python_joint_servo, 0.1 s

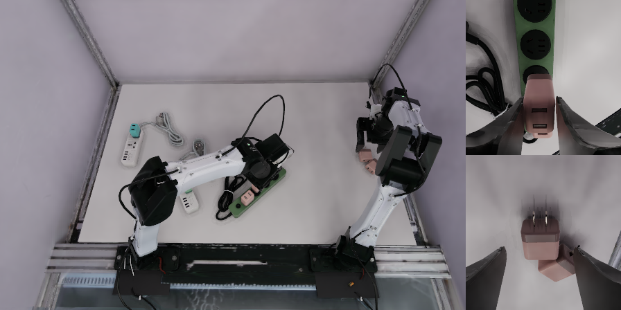R joints -22 122 96 -56 -3 -18, 387 -458 51, 18 -1 -98, -5 -100 0, 66. L joints -58 112 91 -49 -3 -10, 225 -51 99, 23 -27 -93, -74 -67 2, 26. Camera -152 10 945, 49 3 -87, 1 -100 -3
right.servo_j([-0.380, 2.125, 1.682, -0.976, -0.060, -0.309])
right.gripper.move(0.066)
left.servo_j([-1.014, 1.950, 1.582, -0.847, -0.047, -0.174])
left.gripper.move(0.026)

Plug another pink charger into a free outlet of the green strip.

right.servo_j([-0.382, 2.137, 1.624, -0.906, -0.061, -0.311])
left.servo_j([-1.016, 1.958, 1.565, -0.830, -0.041, -0.174])
left.gripper.move(0.000)
